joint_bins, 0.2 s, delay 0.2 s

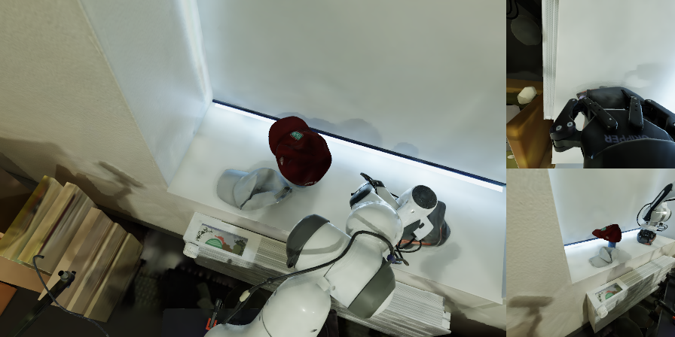R joints -37 37 -9 -108 15 150 39, 452 -476 46, 10 -5 -99, 99 -11 10, 71. Camera 35 1 1278, 46 0 -89, 2 -100 1

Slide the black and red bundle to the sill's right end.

126 131 128 134 129 124 126 204
